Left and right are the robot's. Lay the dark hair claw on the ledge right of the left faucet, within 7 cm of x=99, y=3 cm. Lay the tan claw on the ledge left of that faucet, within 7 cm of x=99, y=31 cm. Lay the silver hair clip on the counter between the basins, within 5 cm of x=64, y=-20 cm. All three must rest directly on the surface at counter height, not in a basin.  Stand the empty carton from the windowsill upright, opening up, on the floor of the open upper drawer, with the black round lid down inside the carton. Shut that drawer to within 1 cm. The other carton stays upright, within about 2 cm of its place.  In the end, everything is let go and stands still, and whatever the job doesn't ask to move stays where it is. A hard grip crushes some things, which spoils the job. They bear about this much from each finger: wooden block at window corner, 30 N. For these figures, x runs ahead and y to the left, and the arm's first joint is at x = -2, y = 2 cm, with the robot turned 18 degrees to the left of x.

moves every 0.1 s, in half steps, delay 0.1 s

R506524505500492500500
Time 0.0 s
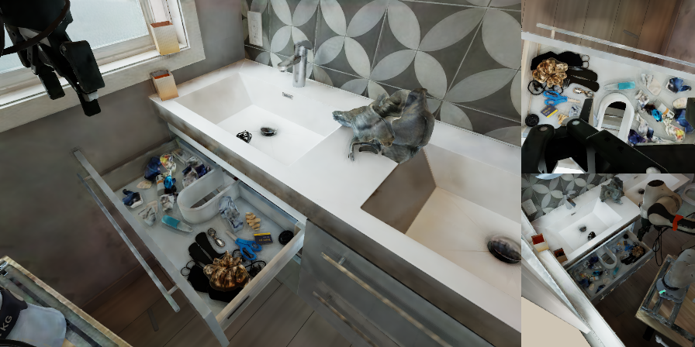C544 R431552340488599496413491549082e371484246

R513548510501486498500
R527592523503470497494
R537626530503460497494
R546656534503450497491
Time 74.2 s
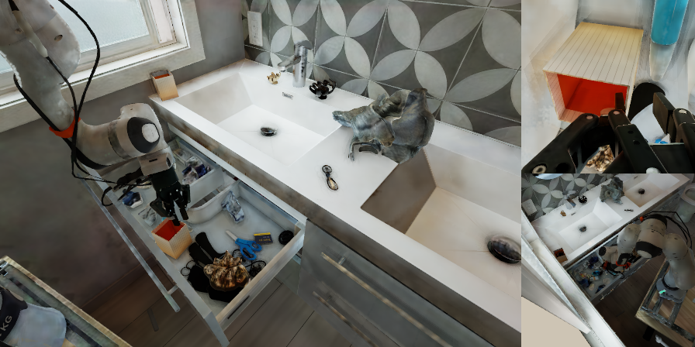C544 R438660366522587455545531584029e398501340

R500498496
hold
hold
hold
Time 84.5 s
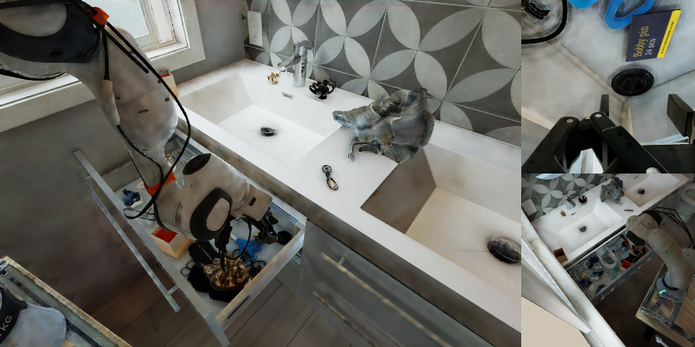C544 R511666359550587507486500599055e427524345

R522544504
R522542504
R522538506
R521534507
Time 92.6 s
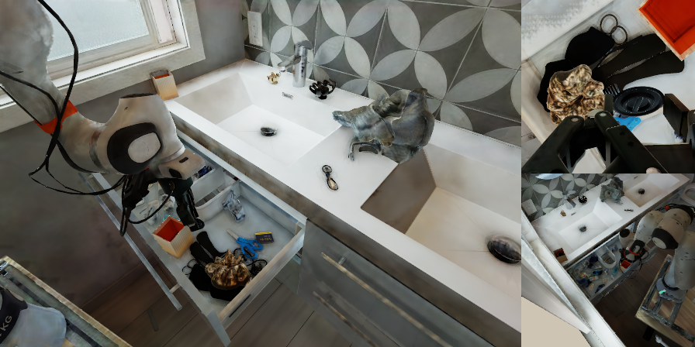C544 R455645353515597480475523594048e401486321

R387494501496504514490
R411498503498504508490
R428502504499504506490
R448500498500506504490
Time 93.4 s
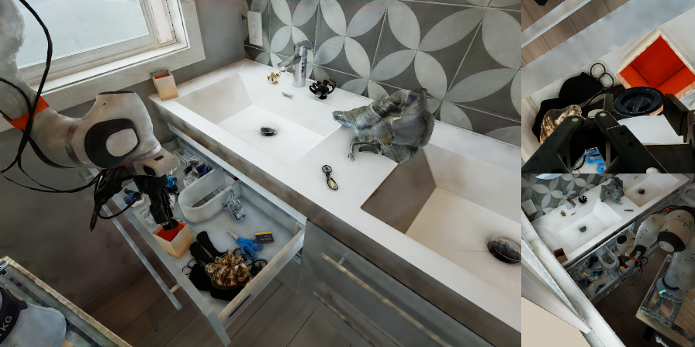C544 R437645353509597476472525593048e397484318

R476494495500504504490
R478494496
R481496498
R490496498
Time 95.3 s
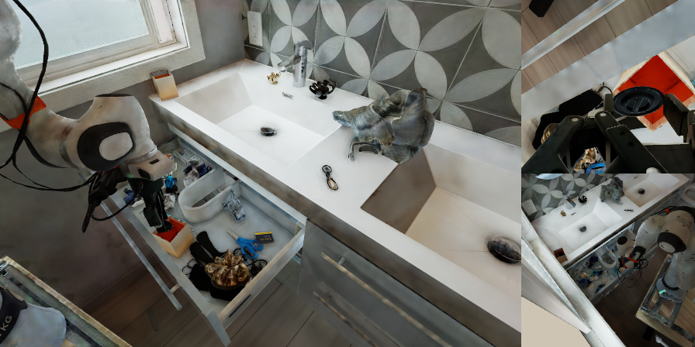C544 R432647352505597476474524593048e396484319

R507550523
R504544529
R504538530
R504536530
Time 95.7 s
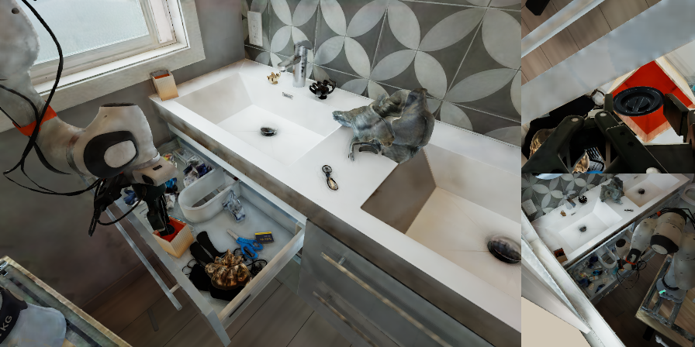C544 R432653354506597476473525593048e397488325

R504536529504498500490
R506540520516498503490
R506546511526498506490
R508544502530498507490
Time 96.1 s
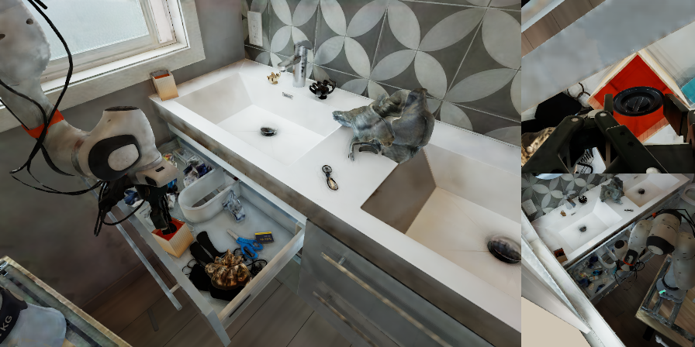C544 R431656358506598480473521594048e399491329

R506540492529498509490
R503532493525498507490
R500524496523498506490
R497518501518498504490
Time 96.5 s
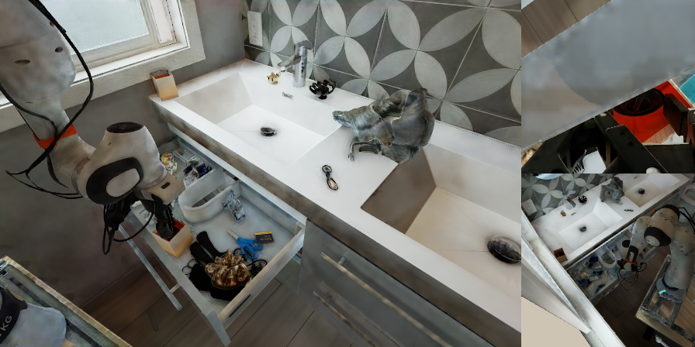C544 R433662357502600493473507596048e410494329

R493514501512498503490
R492510503508498502490
R491508505506496501490
R491506505
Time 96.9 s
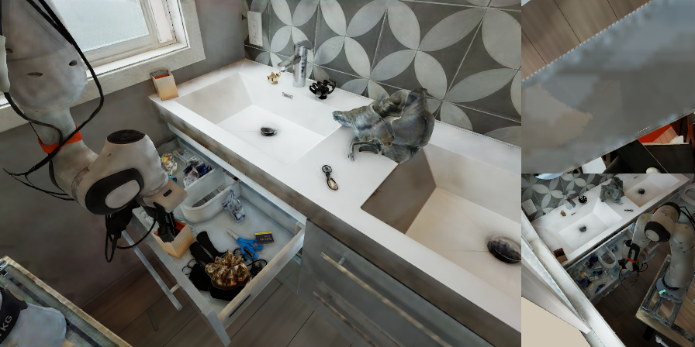C544 R433663357500600498473502596048e416496328

R492504503
R492504503
R495504502
R496504500
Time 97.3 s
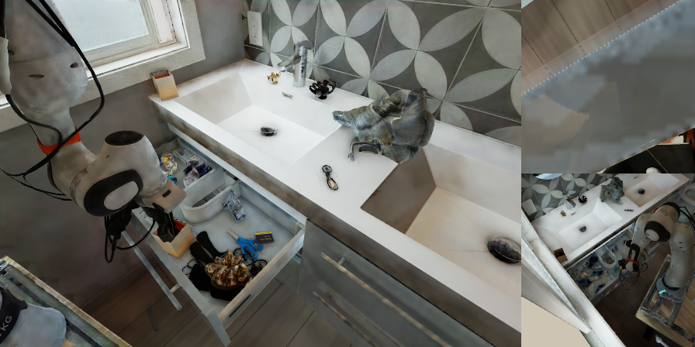C544 R433663357500600500472500596048e416496328

hold
hold
hold
hold
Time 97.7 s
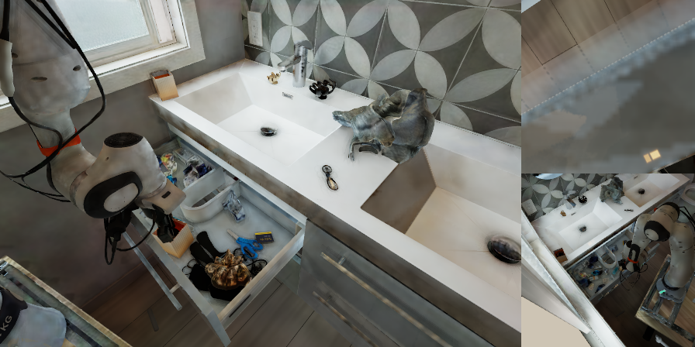C544 R432664357500600500471500596048e417497328

hold
R500498500500502500514
hold
hold
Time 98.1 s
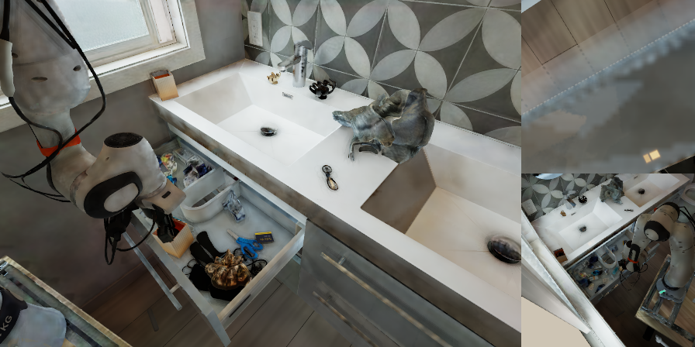C544 R432664357500600500471500596051e417497328

R500500500500502500496
hold
hold
hold
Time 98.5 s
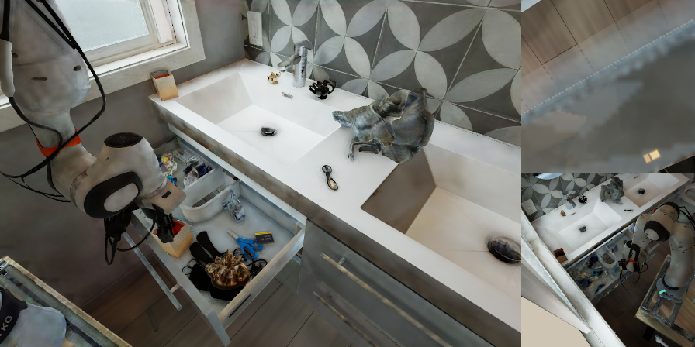C544 R432664357500600500471500596050e417497328

hold
hold
hold
hold
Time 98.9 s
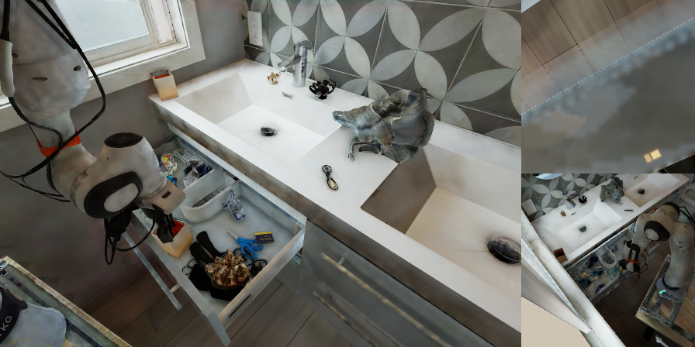C544 R432664357500600500472500596050e417497328

hold
hold
R500500500500500500469
R500500500500500500469
R500500500500500500473
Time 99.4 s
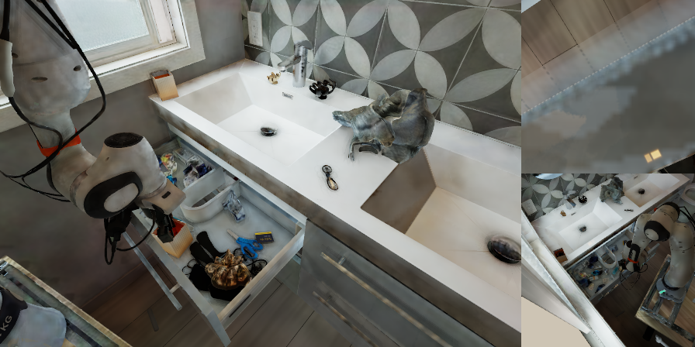C544 R432664357500600500472500596042e417497328

R500500500500500500482
R500500500500500500492
hold
hold
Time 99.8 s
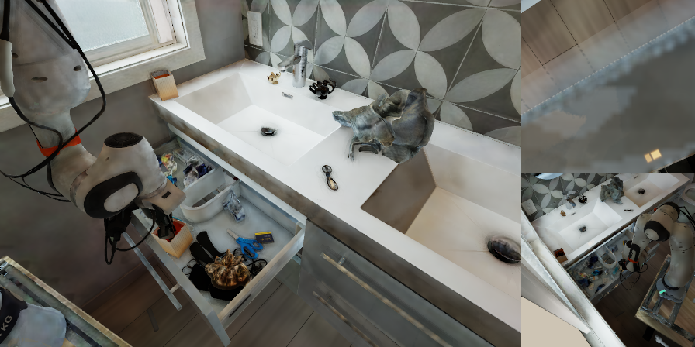C544 R432664357500600500472500596020e417496328

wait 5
R498476499499496502500
R496450498499492502500
R494410499498486504500
R493378497496482505500
R475358511496476505500
R458350524496474505500
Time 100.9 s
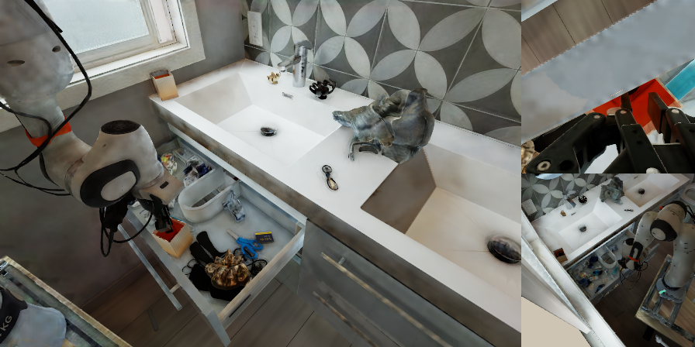C544 R431655359498600500468500595020e413490320

R430350547496470505500
R411354562496470505500
R387368567495468506500
R369380569494468508500
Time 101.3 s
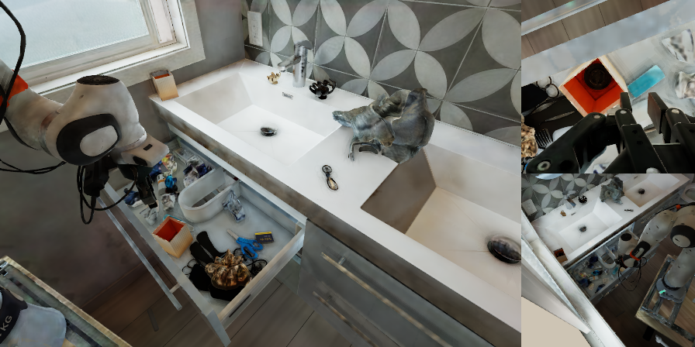C544 R422635367496600497456501590020e399479305

R344416547496468509500
R326448523496468509500
R314476502495470511500
R309490488495470511500
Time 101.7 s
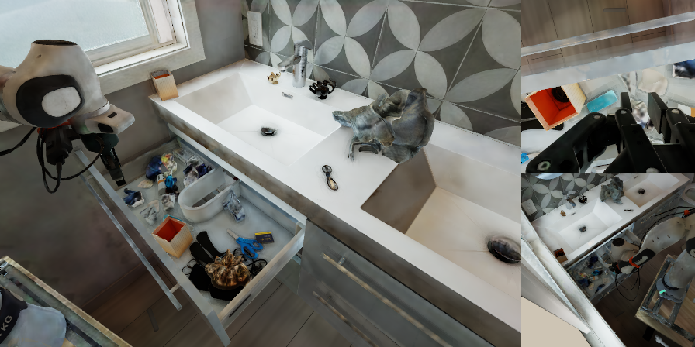C544 R400624375495600495441501581020e388476297

R322512484494474508500
R338530482494478508500
R385566486495486506500
R425598496497492507500
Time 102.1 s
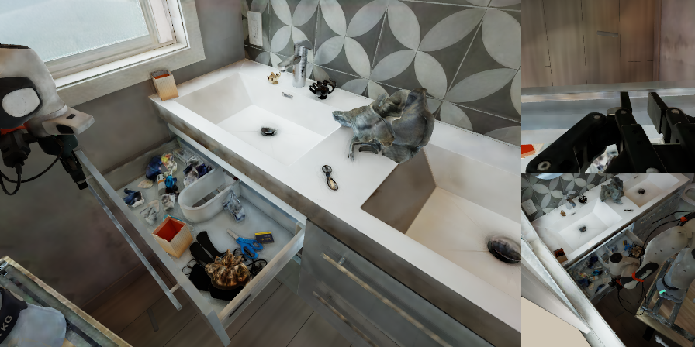C544 R374626372493599491430501572020e384477298

R461612499497498507500
R479614503497500505500
R489592506
R490572511
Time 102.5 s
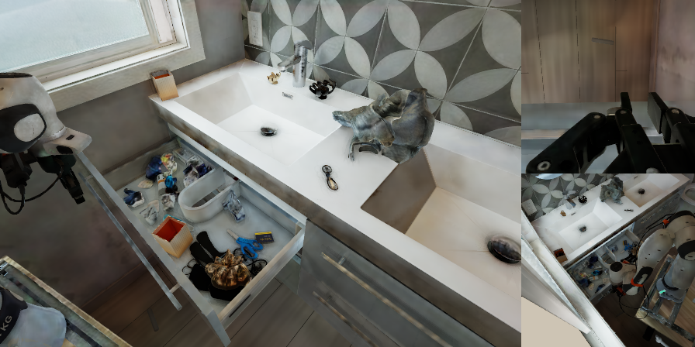C544 R368639371491599491429500570020e387480311

R491542514
R491522515
R491510515
R493504515
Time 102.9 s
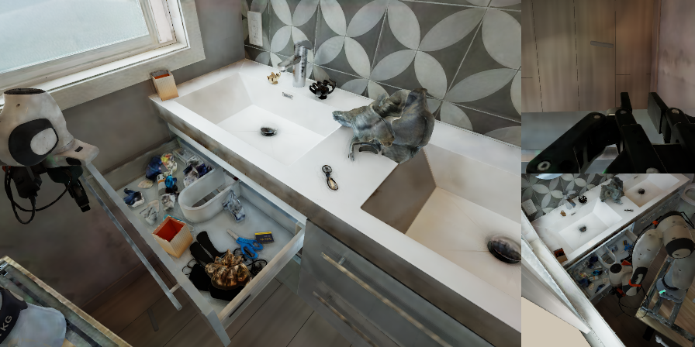C544 R368646370490599490429500570020e390484320

R494502513
R496504509
R498504504
hold
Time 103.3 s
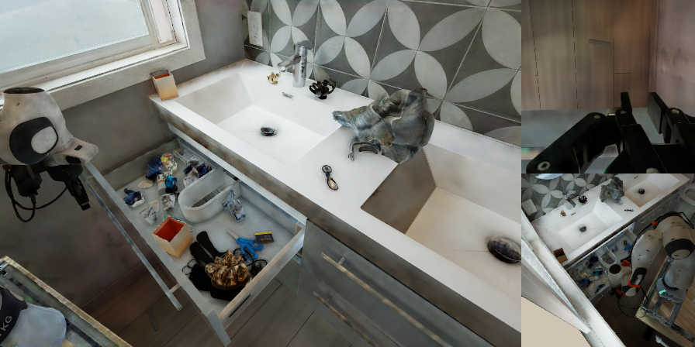C544 R367646372490599491429500570020e389485320

hold
hold
hold
hold
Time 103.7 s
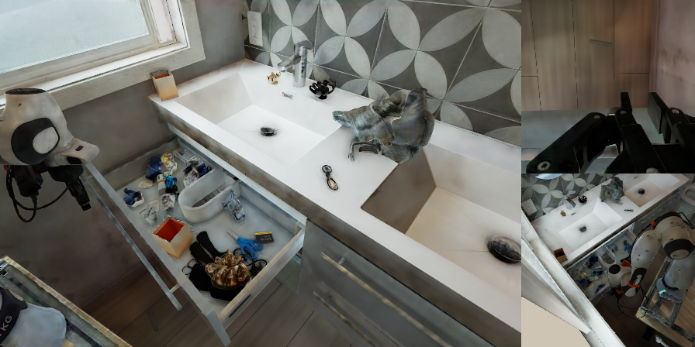C544 R367647372490599491429500570020e389485321

hold
R511498510
R523498522
R535498534
R543498540498498499500
R558500556502498496500
R571502570505496494500
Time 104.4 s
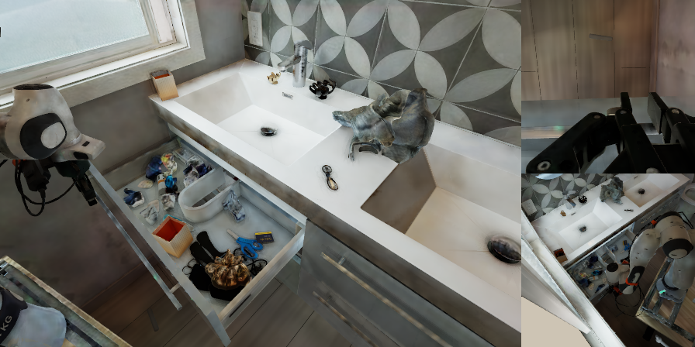C544 R371646376491599491429501571020e390486322

R592502591511498490500
R604502603514502489500
R610502610515502487500
R607502611517502488500
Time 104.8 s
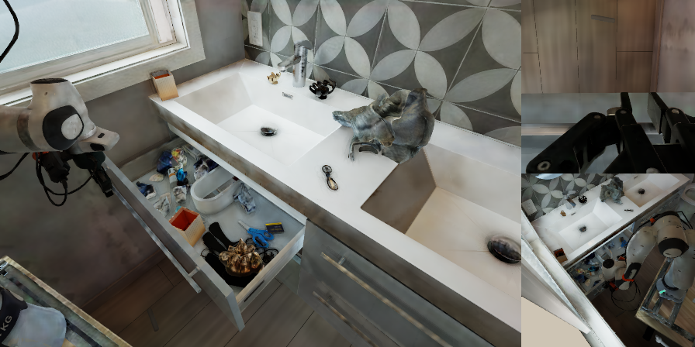C544 R382646386496600494428501569019e392487325

R603502612517502488500
R597504609517500488500
R595504608517500488500
R594504610517500488500
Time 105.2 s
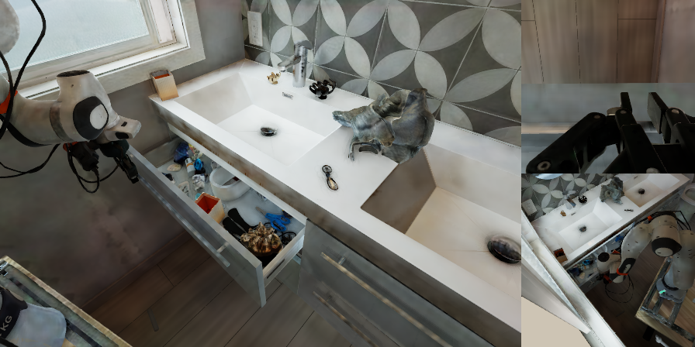C544 R395646398502600500428501570019e395490328

R594504610517500486500
R596504611517500486500
R590504606517500488500
R585504601516500490500
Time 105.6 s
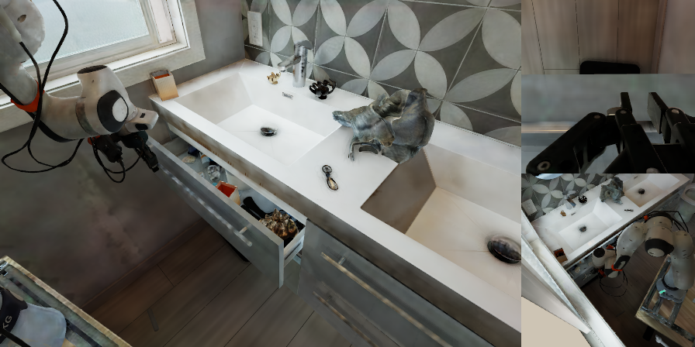C544 R409646413509599507428502570019e396495334

R571504588513500491500
R559504576512500492500
R547504564509498495500
R541504554506498496500
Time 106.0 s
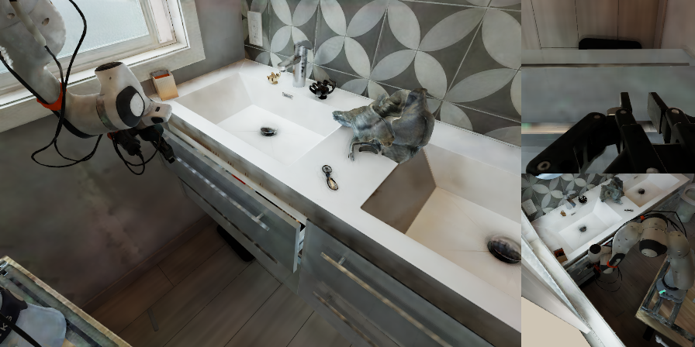C544 R420646424514598512429502571019e398499339

R534502546
R532502541
R525502531
R520500523
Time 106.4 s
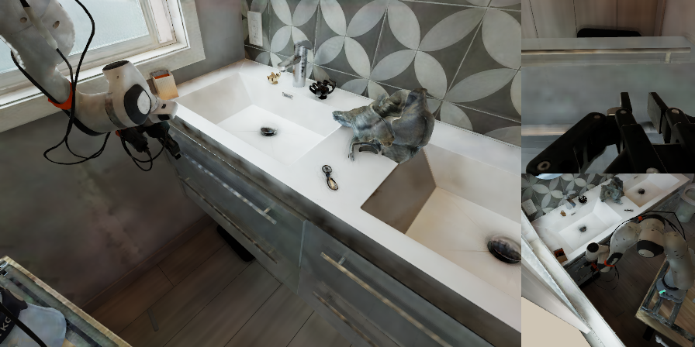C544 R423646429516598514430501571019e399502341

R517500517
R512500512
R511500510
R511500510
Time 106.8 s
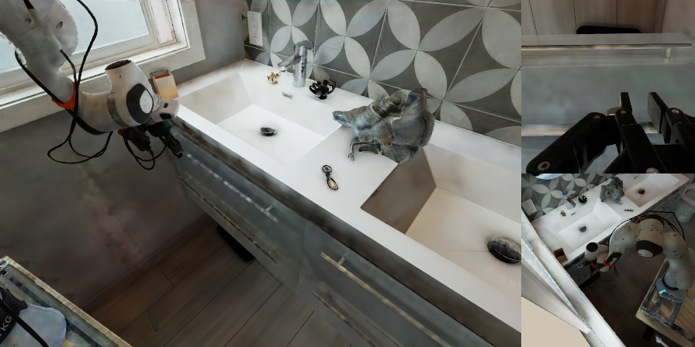C544 R424646430516598514430501571019e399503342

R509498509
R507498508
R505498504
hold
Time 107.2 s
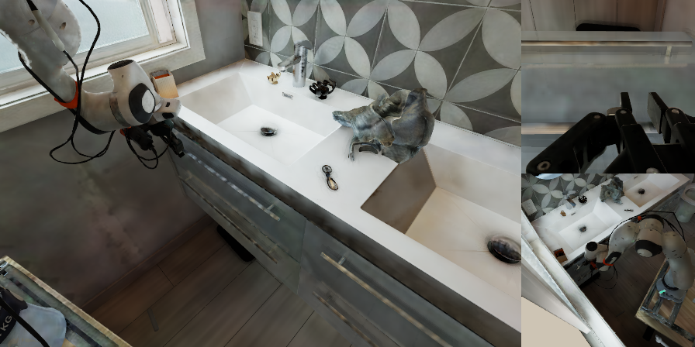C544 R425646431516598514428501570019e400503342

hold
hold
hold
hold
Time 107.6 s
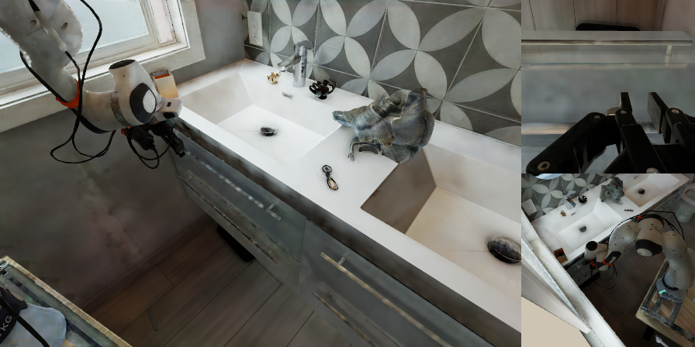C544 R426646431515598514428501570019e400503342

hold
hold
hold
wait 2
R484488486500500500517
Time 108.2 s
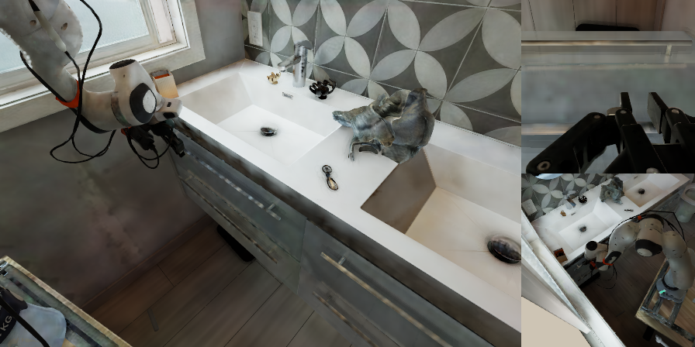C544 R426646431515598514429501570019e400503342

R471476473500500500517
R452460451500500500537
R434446429499500502528
R431444417499502502537
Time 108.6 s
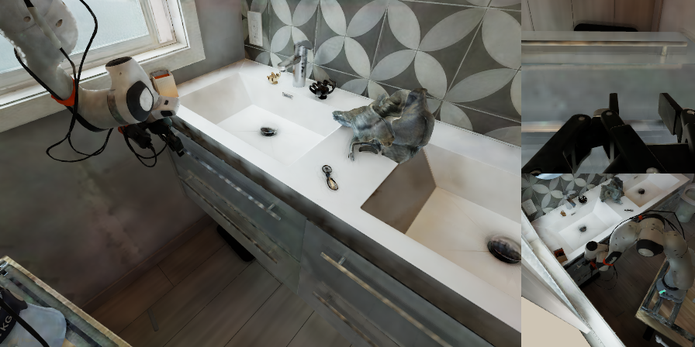C544 R424645431515598515428500570040e400502341

R434448414500502500528
R448458423498504499524
R461468431498504499515
R479482446499504497506
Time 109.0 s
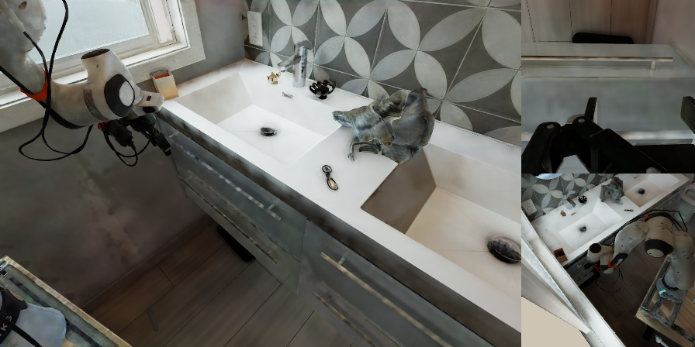C544 R415637425514598515427500569076e396494334

R489492457
R495498467
R496500471
R497500474
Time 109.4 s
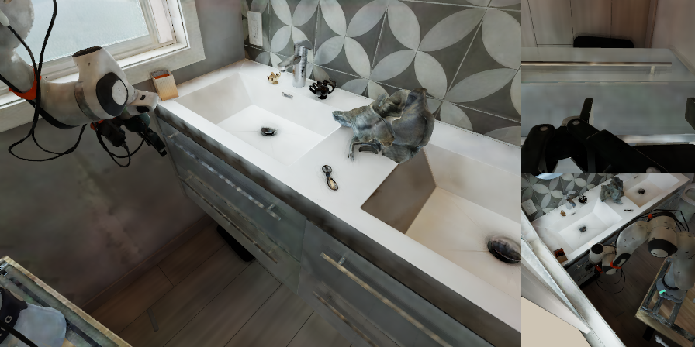C544 R413635421514598515428500569082e394492330

R496500476
R496498480
R497496488
R499496493
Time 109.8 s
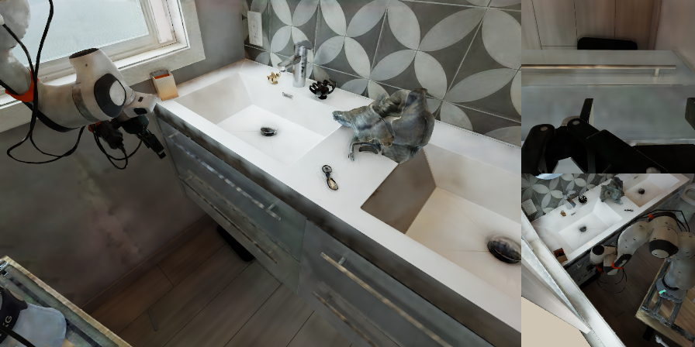C544 R412635418515598514428501570082e393491330

hold
hold
R501502503
R500502504
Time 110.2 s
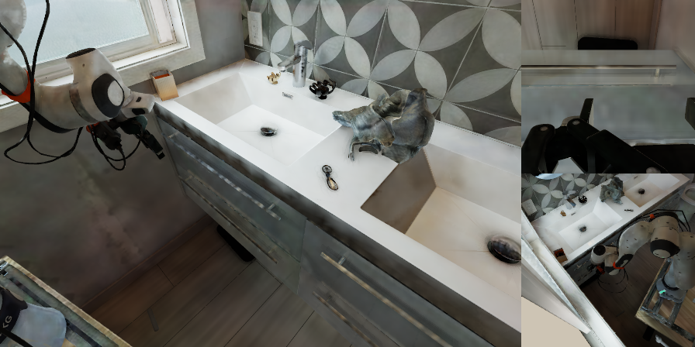C544 R412635418515598515429501570082e393490329

R500502504
R500502504
R500502504
R500502504
R500502504
R500502504
R500502504
R500502504
R500504504
R501504503
R499504502
R499504502
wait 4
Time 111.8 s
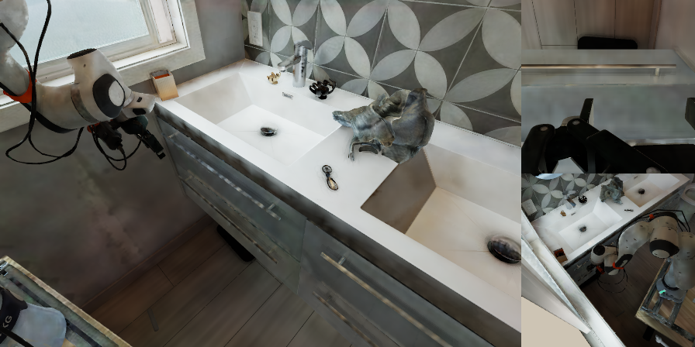C544 R412635418515598515429501570082e393491329

done
